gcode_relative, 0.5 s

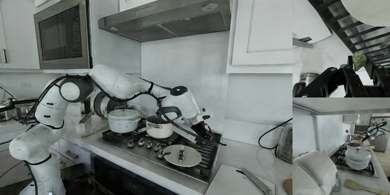R 704 -390 136, 60 -2 -80, 7 100 3, 23. Camera 69 -796 477, 54 83 -17, 84 -55 0

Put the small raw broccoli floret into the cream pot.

G91 G1 X-1.0 Y69.7 Z26.0 A0.4 B2.9 C-1.2 S22.8
